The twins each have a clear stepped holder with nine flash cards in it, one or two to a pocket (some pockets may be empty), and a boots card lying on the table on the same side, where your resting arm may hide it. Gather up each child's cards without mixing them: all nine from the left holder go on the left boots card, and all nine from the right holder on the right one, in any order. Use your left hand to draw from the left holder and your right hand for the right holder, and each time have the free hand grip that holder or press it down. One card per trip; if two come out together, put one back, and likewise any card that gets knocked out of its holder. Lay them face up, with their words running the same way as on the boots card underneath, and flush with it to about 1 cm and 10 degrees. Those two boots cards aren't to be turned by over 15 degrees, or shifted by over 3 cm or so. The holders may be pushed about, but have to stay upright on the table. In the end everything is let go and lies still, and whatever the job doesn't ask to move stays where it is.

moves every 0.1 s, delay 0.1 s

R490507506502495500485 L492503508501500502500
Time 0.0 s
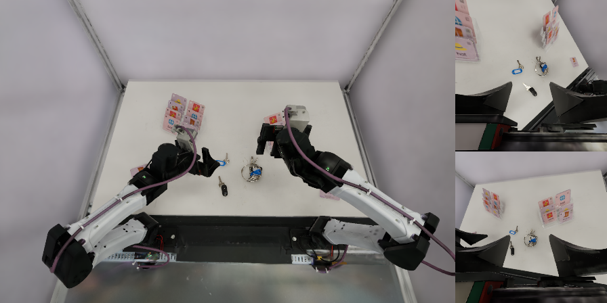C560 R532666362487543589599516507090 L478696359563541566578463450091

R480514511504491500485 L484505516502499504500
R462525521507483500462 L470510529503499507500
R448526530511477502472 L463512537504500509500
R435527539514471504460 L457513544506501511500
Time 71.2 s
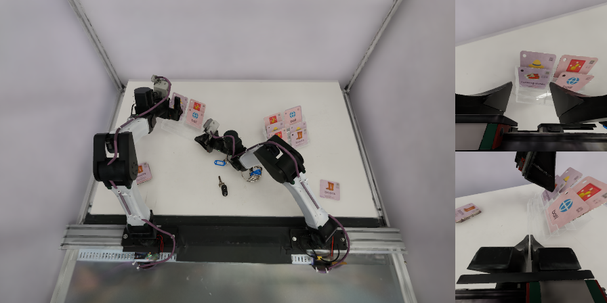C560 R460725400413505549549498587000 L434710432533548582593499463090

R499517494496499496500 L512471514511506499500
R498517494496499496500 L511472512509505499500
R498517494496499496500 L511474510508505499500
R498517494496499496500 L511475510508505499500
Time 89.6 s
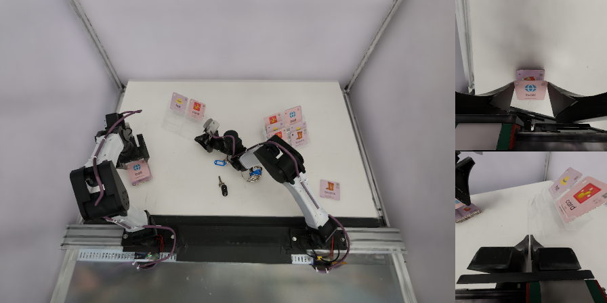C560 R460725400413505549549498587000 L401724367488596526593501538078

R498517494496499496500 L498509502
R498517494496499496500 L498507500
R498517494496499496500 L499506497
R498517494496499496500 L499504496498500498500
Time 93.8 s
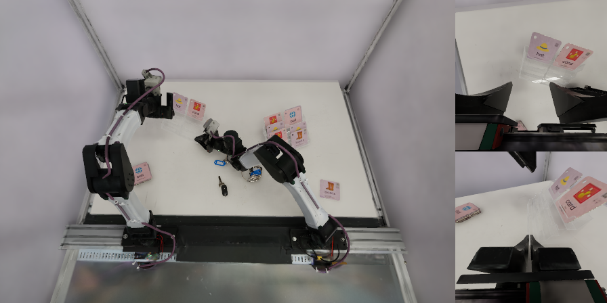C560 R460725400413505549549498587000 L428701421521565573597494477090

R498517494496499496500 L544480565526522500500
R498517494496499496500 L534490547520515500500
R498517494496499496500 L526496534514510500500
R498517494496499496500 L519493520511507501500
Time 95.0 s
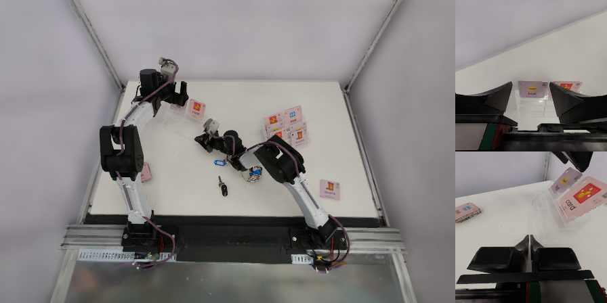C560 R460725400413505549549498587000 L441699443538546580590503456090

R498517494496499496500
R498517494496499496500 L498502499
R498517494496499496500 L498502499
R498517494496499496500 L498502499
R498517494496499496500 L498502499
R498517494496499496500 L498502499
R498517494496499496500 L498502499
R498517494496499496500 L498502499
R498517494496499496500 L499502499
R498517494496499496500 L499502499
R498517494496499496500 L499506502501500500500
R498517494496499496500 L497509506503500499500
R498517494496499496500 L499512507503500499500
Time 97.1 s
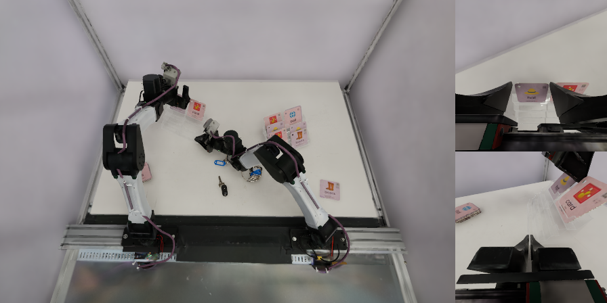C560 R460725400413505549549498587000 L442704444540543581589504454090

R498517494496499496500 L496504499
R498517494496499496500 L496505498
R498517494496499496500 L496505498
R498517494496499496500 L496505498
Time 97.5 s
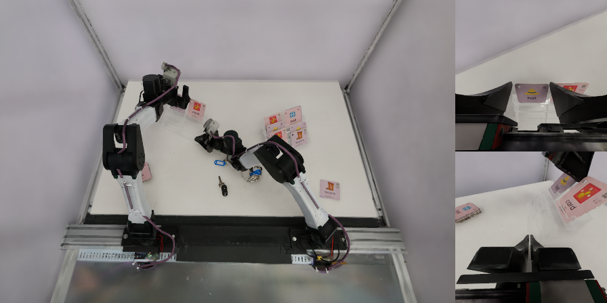C560 R460725400413505549549498587000 L442705444540542582589504454090

R498517494496499496500 L498502499
R498517494496499496500
R498517494496499496500
R498517494496499496500
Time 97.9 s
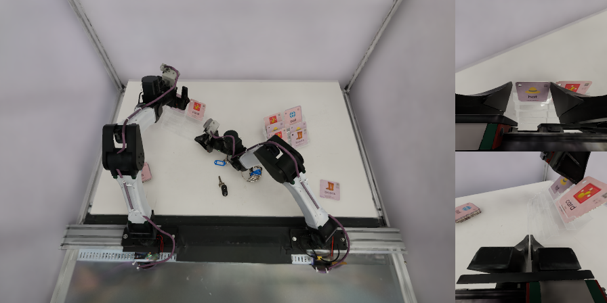C560 R460725400413505549549498587000 L441705444540542582589504455090

R498517494496499496500
R498517494496499496500
R498517494496499496500 L500500499500501500483
R498517494496499496500 L500500499500501500483
R498517494496499496500 L500500500500500500487
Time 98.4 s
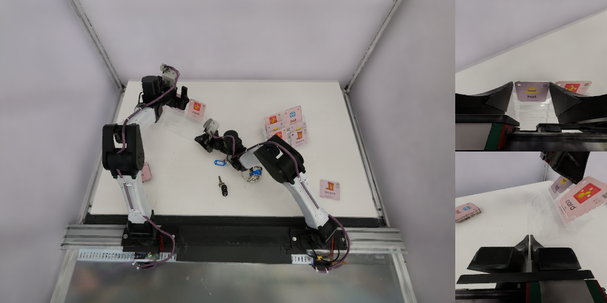C560 R460725400413505549549498587000 L441705444540542582589504455082

R498517494496499496500
R498517494496499496500
R498517494496499496500
R498517494496499496500 L500498500500500500506
R498517494496499496500 L500496501
R498517494496499496500 L502489503
R498517494496499496500 L503482506
R498517494496499496500 L505467509
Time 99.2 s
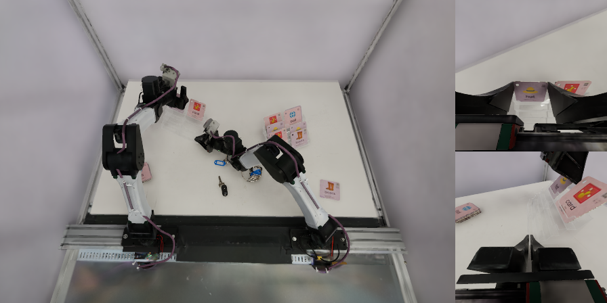C560 R460725400413505549549498587000 L441705444540542582589504454078

R498517494496499496500 L506451512
R498517494496499496500 L503436506498497500500
R498517494496499496500 L499431496493494500500
R498517494496499496500 L484454468482485500500
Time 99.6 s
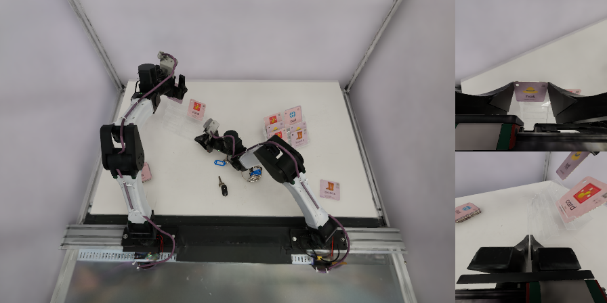C560 R460725400413505549549498587000 L441691448540540583589505455078

R498517494496499496500 L472477442472476500500
R498517494496499496500 L462507422465469500500
R498517494496499496500 L456520415462466500500
R498517494496499496500 L453532413462464501500
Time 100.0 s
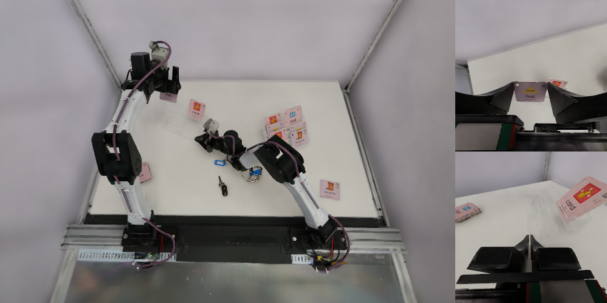C560 R460725400413505549549498587000 L435683436526556579595497470078

R498517494496499496500 L452541412460463501500
R498517494496499496500 L449545412463465502500
R498517494496499496500 L449542412467467502500
R498517494496499496500 L451538413474473502500
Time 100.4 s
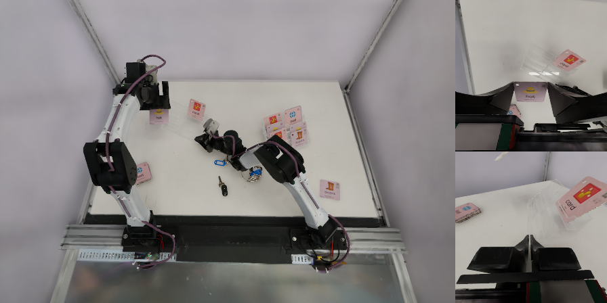C560 R460725400413505549549498587000 L424695413506581559600491502078

R498517494496499496500 L453533416480478503500
R498517494496499496500 L456531420484482503500
R498517494496499496500 L457531424487484503500
R498517494496499496500 L462532433488486503500
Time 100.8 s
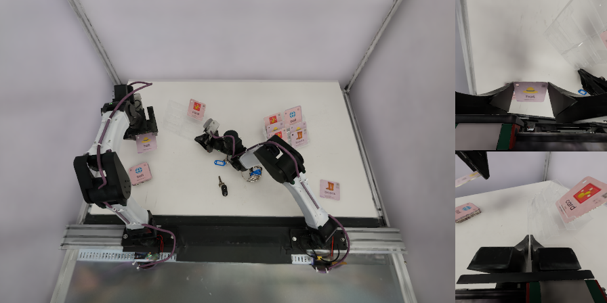C560 R460725400413505549549498587000 L410708388496592539597494525078

R498517494496499496500 L465533441490488504500
R498517494496499496500 L475532463494493504500
R498517494496499496500 L484532480497497505500
R498517494496499496500 L490524495500500505500
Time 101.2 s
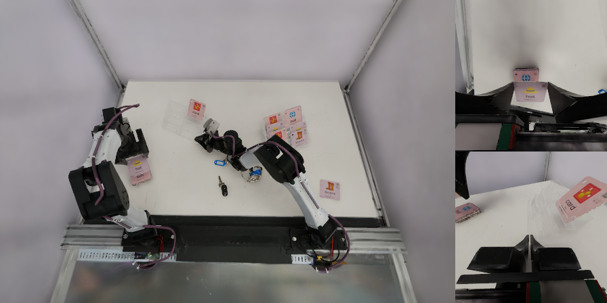C560 R460725400413505549549498587000 L402720369492596528593496538078

R498517494496499496500 L493518501501501505500
R498517494496499496500 L493512503501500504500
R498517494496499496500 L493511501499500504500
R498517494496499496500 L494509498498500503500
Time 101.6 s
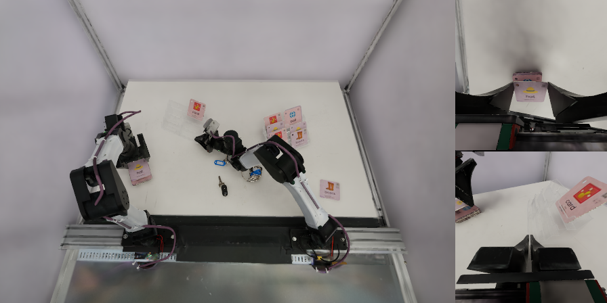C560 R460725400413505549549498587000 L401725369491595530593497537078

R498517494496499496500 L495508496497500503500
R498517494496499496500 L495506494496500503500
R498517494496499496500 L495505494496500503500
R498517494496499496500 L495504494496500503500
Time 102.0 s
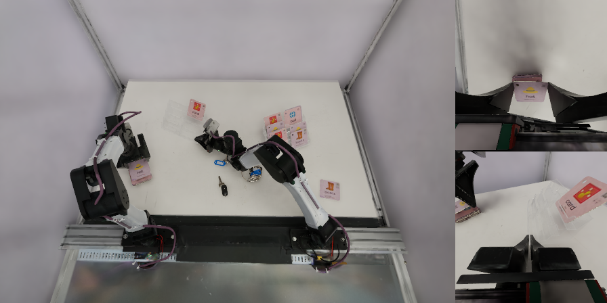C560 R460725400413505549549498587000 L401727370491594532593497537078

R498517494496499496500 L495504494495499503500
R498517494496499496500 L496504494496499502500
R498517494496499496500 L497503495496499501500
R498517494496499496500 L499501496
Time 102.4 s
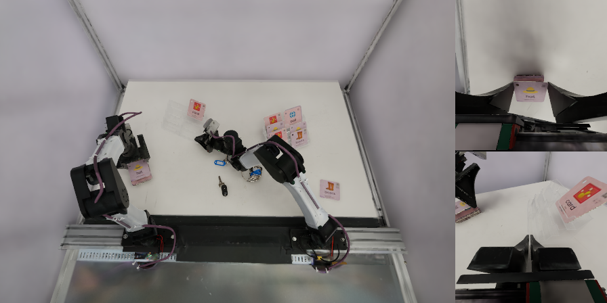C560 R460725400413505549549498587000 L400727370489595530593499537078

R498517494496499496500 L500500496
R498517494496499496500 L500499498
R498517494496499496500
R498517494496499496500 L500498501
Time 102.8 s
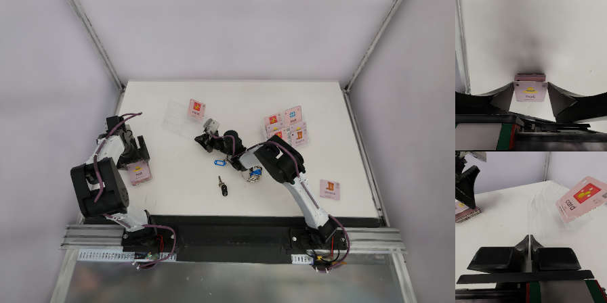C560 R460725400413505549549498587000 L400728368489595527593500537078

R498517494496499496500 L500498502
R498517494496499496500 L500498503
R498517494496499496500 L500498503
R498517494496499496500 L500498503
R498517494496499496500 L500498503
R498517494496499496500 L500498503501500500514
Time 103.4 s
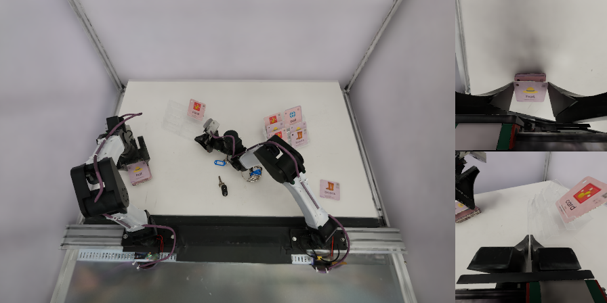C560 R460725400413505549549498587000 L400728368489596527593500538078

R498517494496499496500 L500498502501500500513
R498517494496499496500 L500499501501500500511
R498517494496499496500
R498517494496499496500
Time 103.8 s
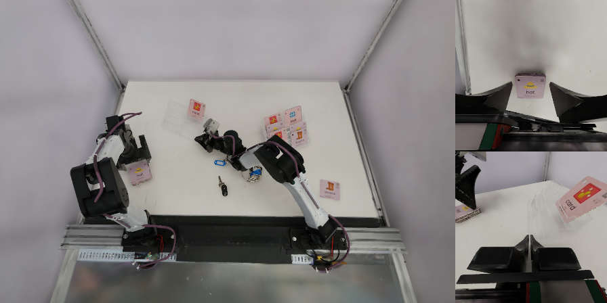C560 R460725400413505549549498587000 L400728369489595527593500538090

R498517494496499496500
R498517494496499496500 L501485501
R498517494496499496500 L501471501
R498517494496499496500 L515457515507506500500
R498517494496499496500 L530450527512511500500
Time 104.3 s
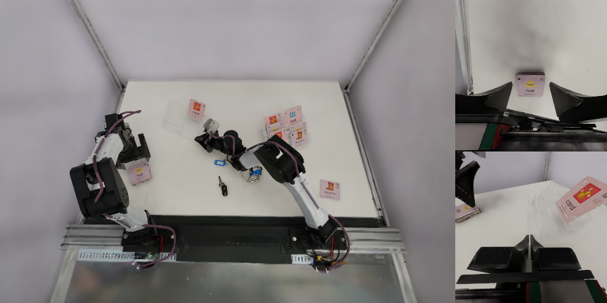C560 R460725400413505549549498587000 L400724370488595528593500538090

R498517494496499496500 L549453539518518500500
R498517494496499496500 L563458548521523499500
R498517494496499496500 L568464554524524498500
R498517494496499496500 L567464561527524497500
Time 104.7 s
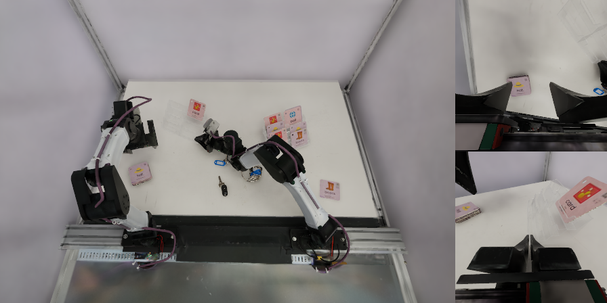C560 R460725400413505549549498587000 L409713379491591541597499524090

R498517494496499496500 L567462567530525497500
R498517494496499496500 L568462572531526497500
R498517494496499496500 L570467573531527497500
R498517494496499496500 L571470573531528498500
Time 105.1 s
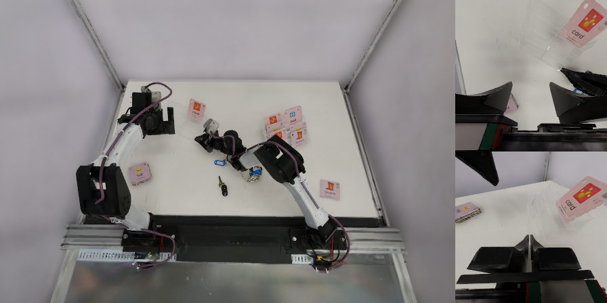C560 R460725400413505549549498587000 L428705396504579561600495500090

R498517494496499496500 L572470572532528498500
R498517494496499496500 L573467572533528498500
R498517494496499496500 L566471567530525497500
R498517494496499496500 L559478561527521497500
